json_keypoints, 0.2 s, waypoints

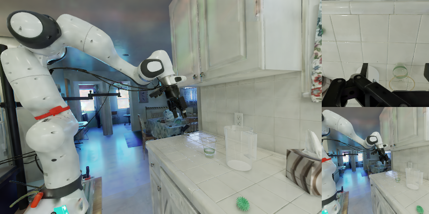R 515 -58 278, 23 -13 -96, 9 99 -11, 86. Camera 141 -602 388, 44 90 -7, 89 -44 -7
{"arm": {"points": [487.2, -42.2, 393.9, 510.3, -110.3, 284.3, 519.8, -5.9, 272.2]}}

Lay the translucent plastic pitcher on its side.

{"arm": {"points": [525.1, -52.3, 385.0, 546.6, -114.0, 278.0, 569.5, -45.5, 267.9]}}
